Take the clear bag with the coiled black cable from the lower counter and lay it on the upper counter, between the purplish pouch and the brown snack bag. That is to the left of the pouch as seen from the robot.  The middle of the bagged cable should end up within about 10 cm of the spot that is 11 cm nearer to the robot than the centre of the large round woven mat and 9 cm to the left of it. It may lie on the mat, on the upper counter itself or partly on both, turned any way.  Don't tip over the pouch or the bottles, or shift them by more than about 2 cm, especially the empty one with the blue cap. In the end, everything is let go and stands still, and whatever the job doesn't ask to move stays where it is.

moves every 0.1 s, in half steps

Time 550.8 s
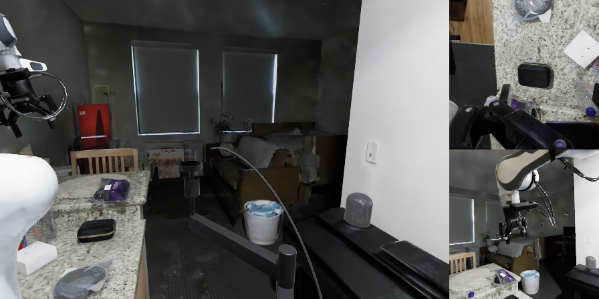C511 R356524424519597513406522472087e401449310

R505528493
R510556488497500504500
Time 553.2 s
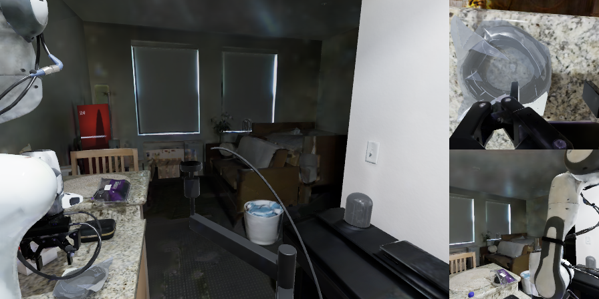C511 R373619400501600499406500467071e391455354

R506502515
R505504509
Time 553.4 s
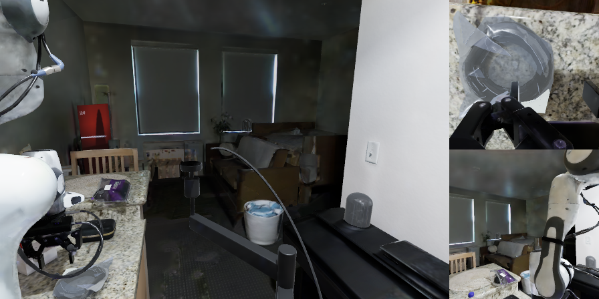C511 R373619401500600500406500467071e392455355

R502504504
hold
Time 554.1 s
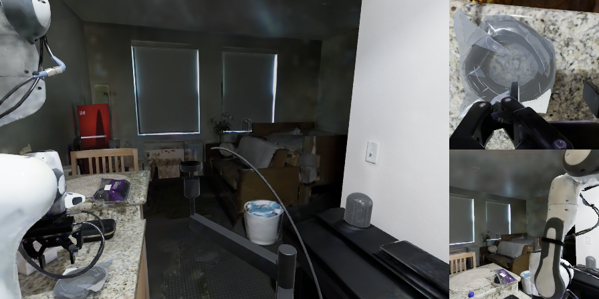C511 R373620402500600500406500466071e391456356

R496552502501502502500
R496572502
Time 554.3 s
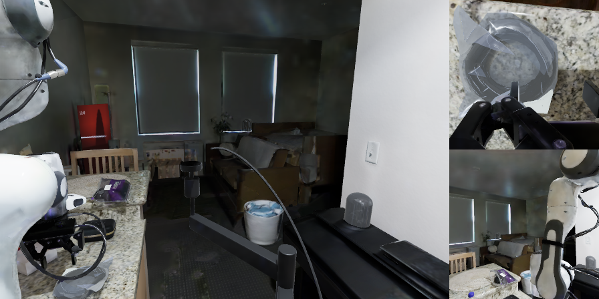C511 R374622402500600501406500465071e391457359

R493564499
R490562498
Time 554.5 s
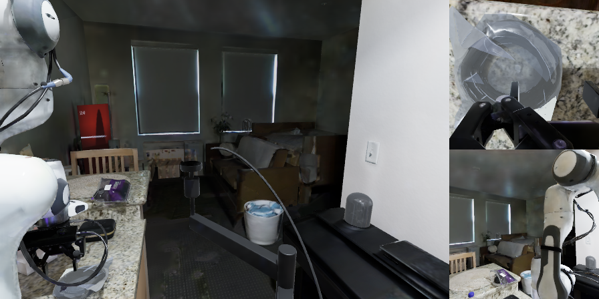C511 R374627402499600501406499465071e389461365

R489552501
R489544501
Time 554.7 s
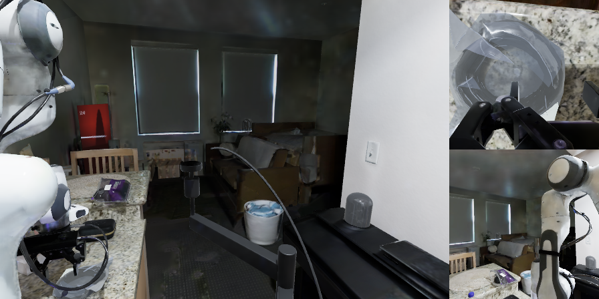C511 R374631402499600500406499465071e387464369

R489538501
R489532501
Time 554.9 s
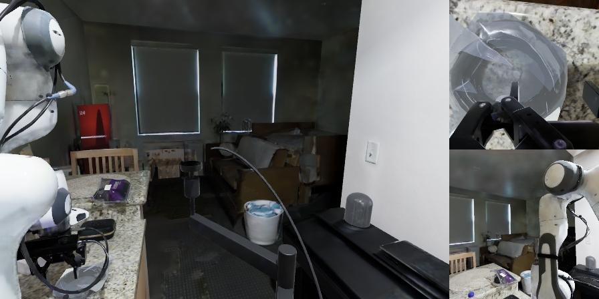C511 R374633402499600500406499465071e386466372

R491528500
R491524500
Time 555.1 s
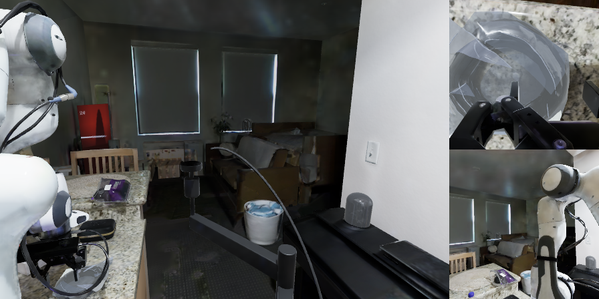C511 R374635402499600500406499465071e385468374

R491522500
R491522500
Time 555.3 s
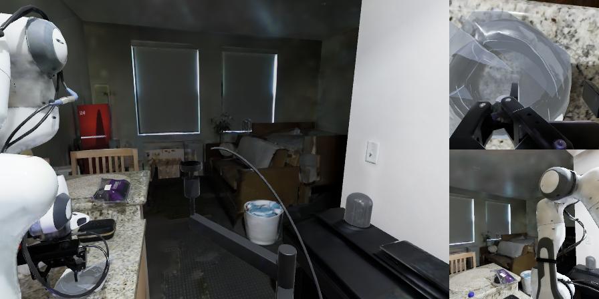C511 R374637402499600500406499465071e385469375

R491516500
R491510500
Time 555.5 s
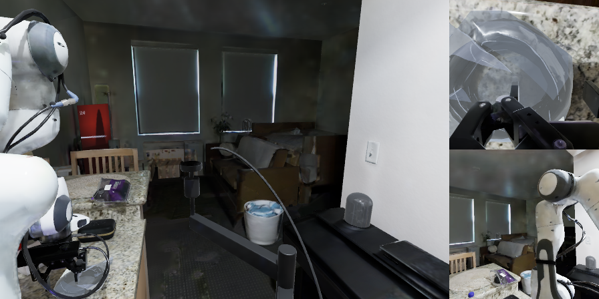C511 R374638402499600500406499465071e384470377

R491504500
R491500500
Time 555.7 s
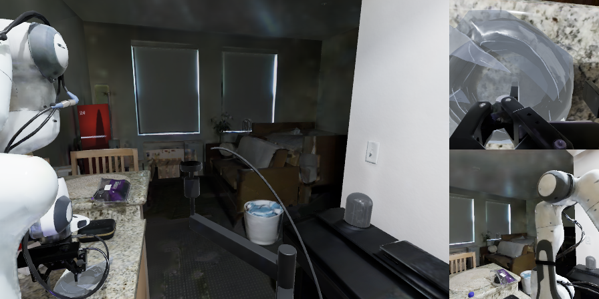C511 R374639402499600500406499465071e383471377

R493500499
R496500500
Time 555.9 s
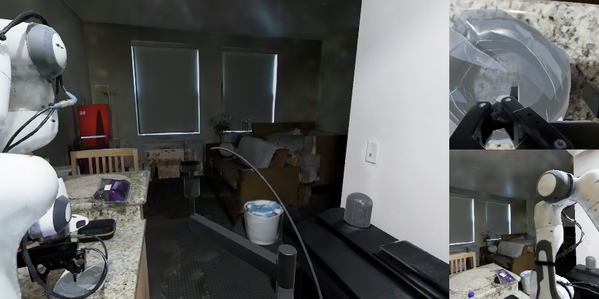C511 R373639402499600500406500466071e383471377

R499500498
hold
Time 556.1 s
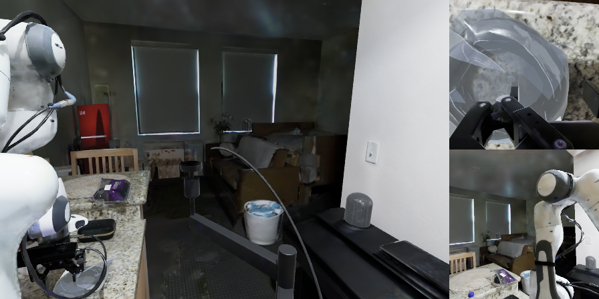C511 R373639402500600500406500467071e382471377

hold
hold
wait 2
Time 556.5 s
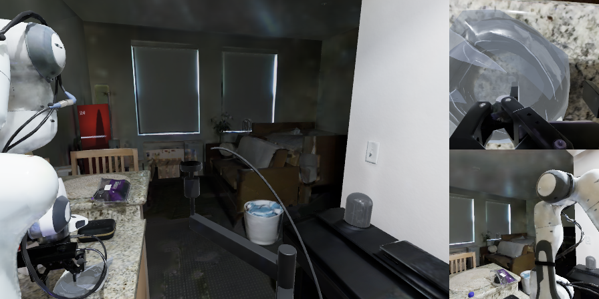C511 R373639402500600500406500467071e382471377

R500500500500500500460
R500498500500500500460
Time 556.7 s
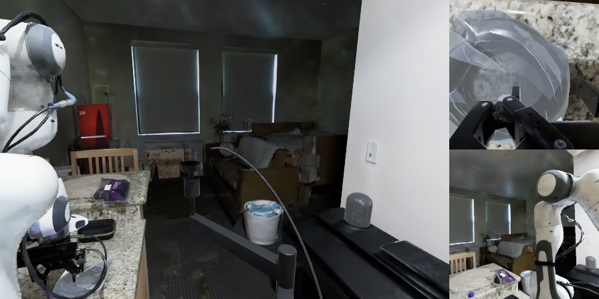C511 R373639402500600500406500467068e382471377

R500498500500500500460
R500498500500500500460
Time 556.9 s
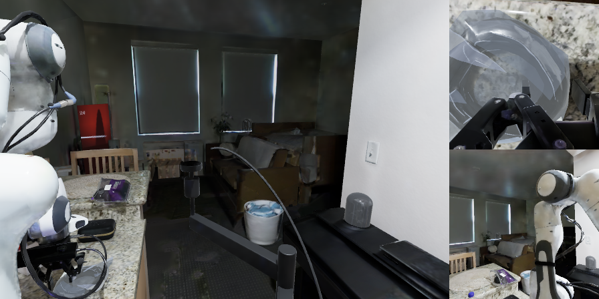C511 R373639402500600500406500467045e382471377

R500498500500500500460
R500498500500500500460
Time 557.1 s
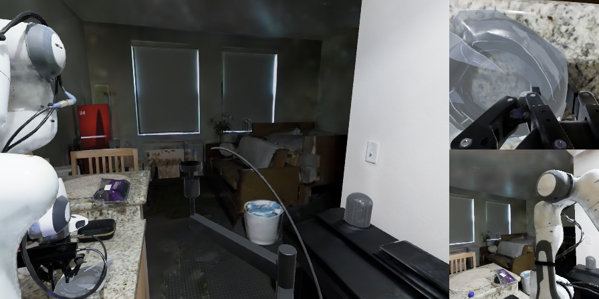C511 R373639402500600500406500467027e382471377

R500498500500500500469
R500498500500500500477
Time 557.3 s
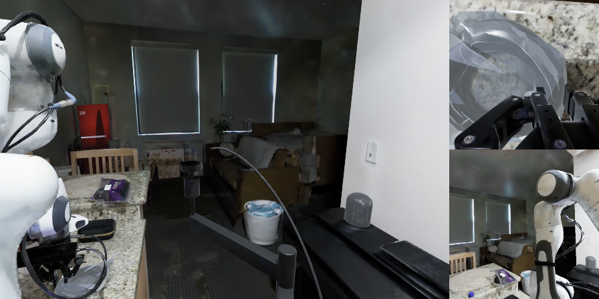C511 R373639402500600500405500467023e382471377

R499498498500500500477
R499498498500500500477
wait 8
R499476498
R499452498
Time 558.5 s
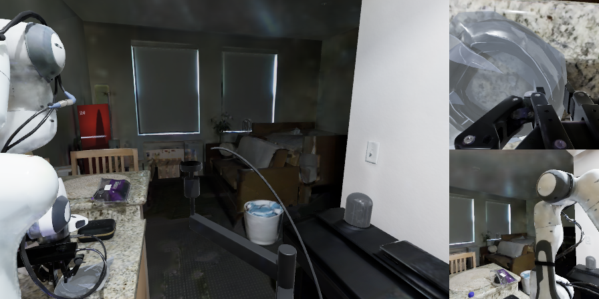C511 R373638402500600501405500467023e382470376

R498406501
R499366503
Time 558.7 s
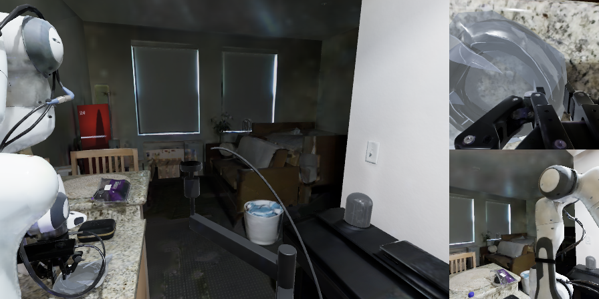C511 R371634402499600500406500467023e384467372

R495330516499492498490
R496310527502486499490
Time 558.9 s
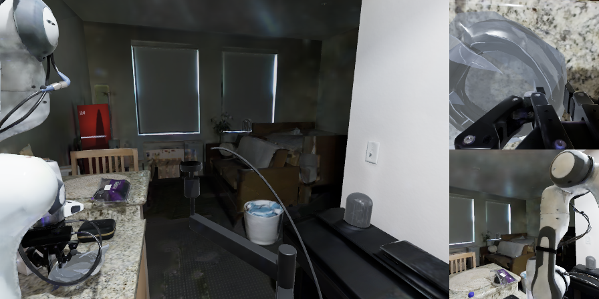C511 R369624404499600500406499466023e389459362

R495304539504478498490
R493308542505474497490
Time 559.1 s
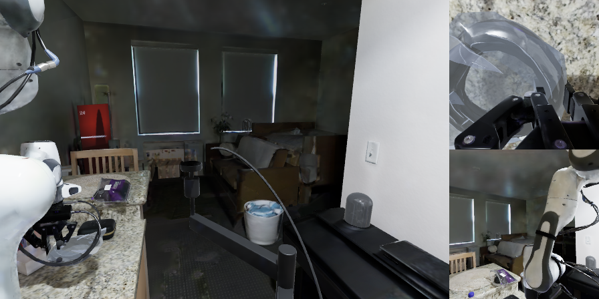C511 R367611408498600501408499461023e392453348

R482320552504472495490
R473328564503470496490
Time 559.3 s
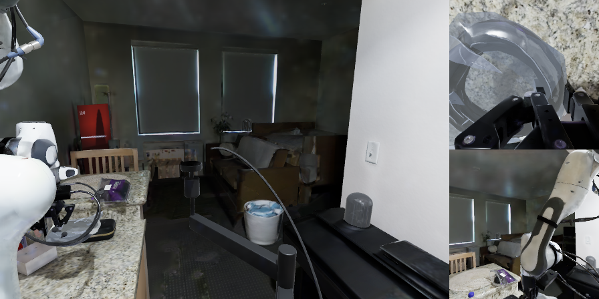C511 R365598411499600502411500454023e395449336

R456350589504468498490
R440370606502468499490
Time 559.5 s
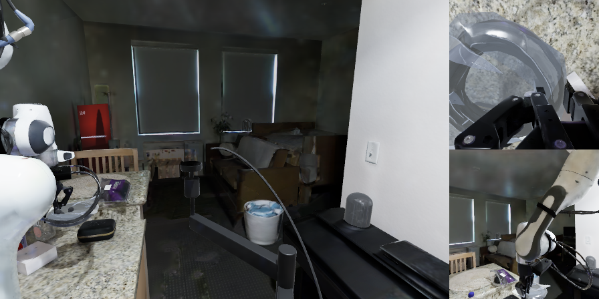C511 R361586417499600505415502447023e396449329

R425402623502462499490
R415428635501458497490
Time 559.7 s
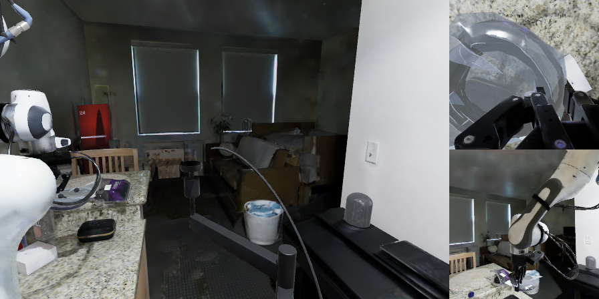C511 R355578425497600507420502440023e395449330

R411460648500456496490
R410484660499456494490
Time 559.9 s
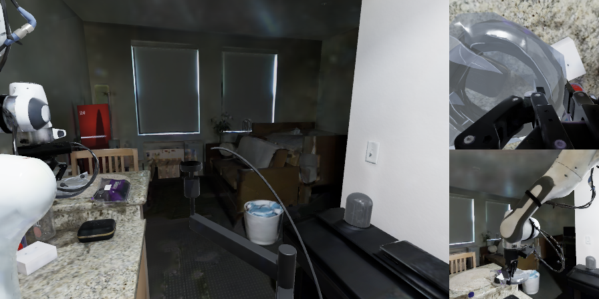C511 R348573433496600508427503431023e394450335

R410504669498456492490
R409512674498458492490
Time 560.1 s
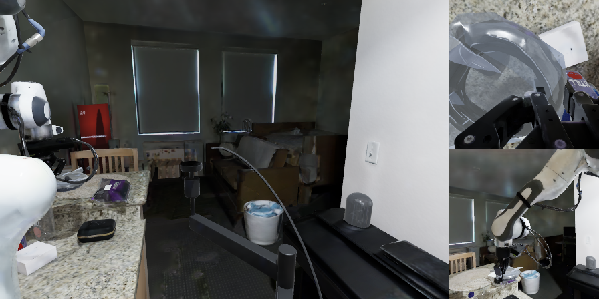C511 R340572443496600509435504424023e391452345

R408516677498460492490
R409514679501460493490
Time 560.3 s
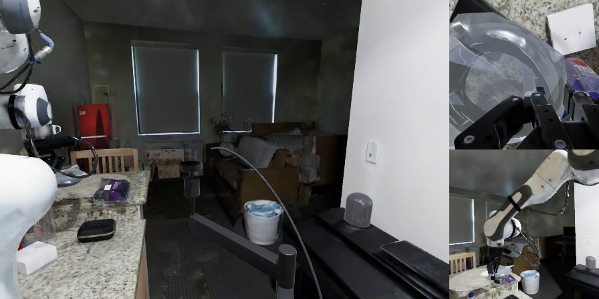C511 R332573454495599509443504418023e388456355

R410512681501460493490
R411510682503460492490
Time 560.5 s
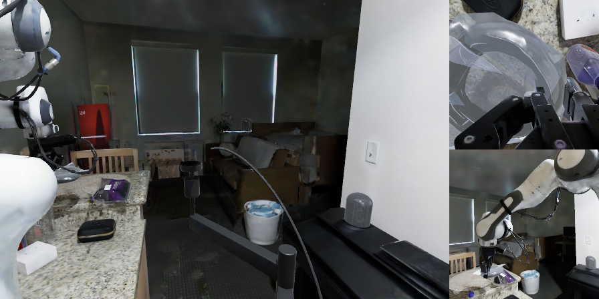C511 R325574464494599509452505412023e385461364

R411514684503460492490
R411520684503460494490
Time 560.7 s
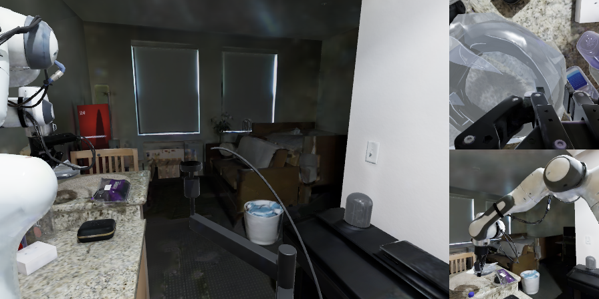C511 R317574474494599509462506408023e381469373

R420546675503462494490
R430568668505464493490
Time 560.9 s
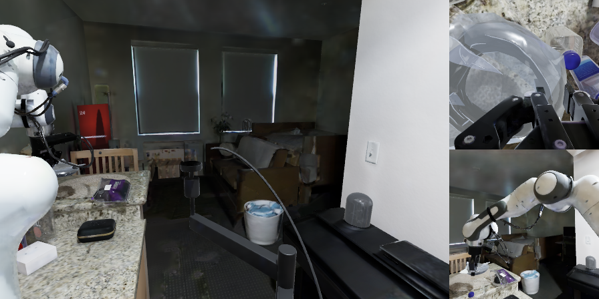C511 R310576484493599509471507404023e377478381

R447594645505474493490
R460608627503480494490
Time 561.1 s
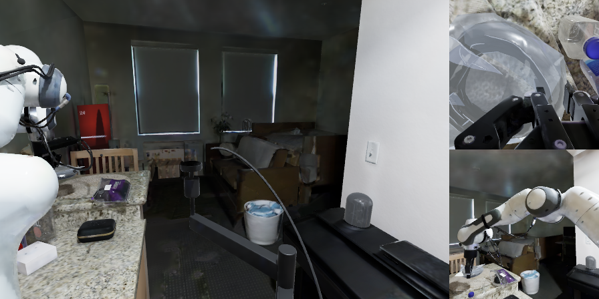C511 R304583492492599509479507403023e373489388

R477618607503486494490
R487622595505488493490
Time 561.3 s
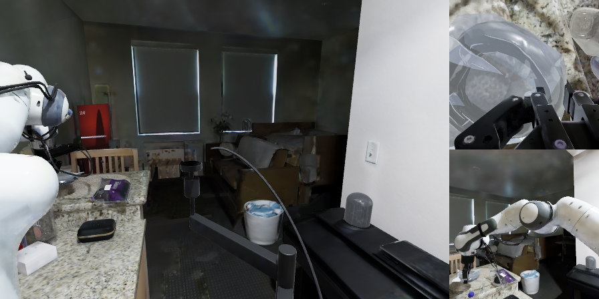C511 R300592496492599508483507402023e370500392

R502606578506494495490
R514590561506498495490
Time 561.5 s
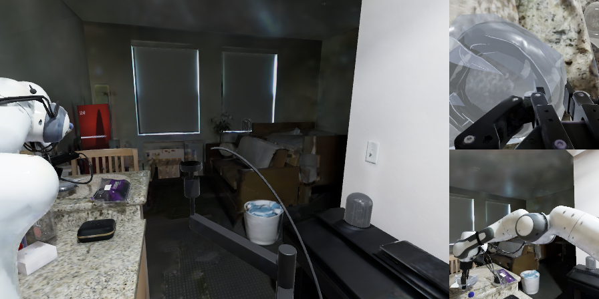C511 R298601499491599508484506401023e367510395

R522564550507500492490
R526544545507500492490
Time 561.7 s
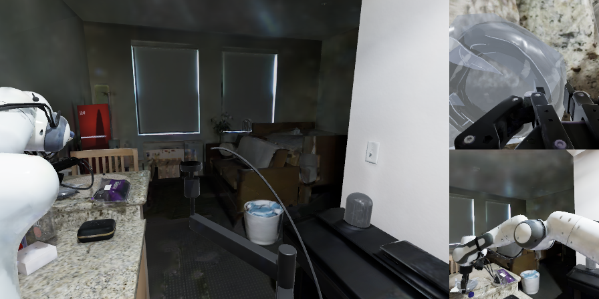C511 R298607500491599507484506401023e366515396

R526526541508500494490
R527518538508500494490
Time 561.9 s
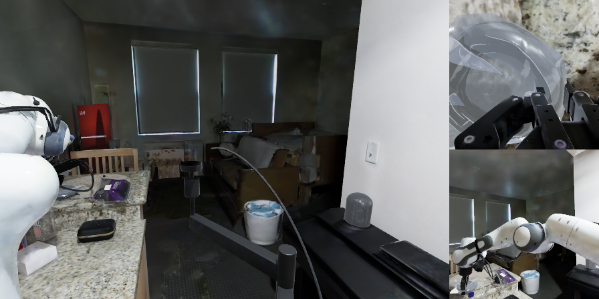C511 R297608500491599508484506401023e366517396

R529512534507500492490
R531512533507500492490
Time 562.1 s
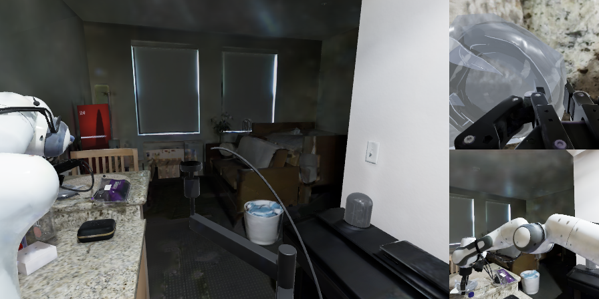C511 R297608501491599508484507401023e366518396

R530512532507500492490
R532512531507500492490
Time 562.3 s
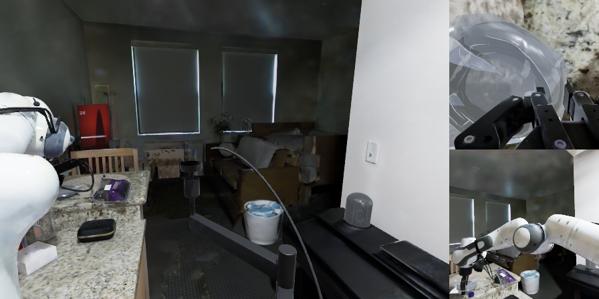C511 R297608501491599508484507401023e366518396

R532510531507500492490
R532510531507500492490
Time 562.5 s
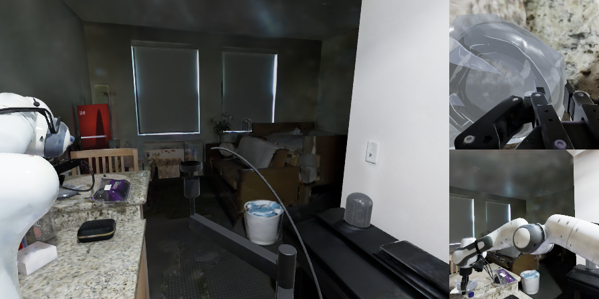C511 R298609502492599509485508401023e366519396

R527510526505500493490
R519508519
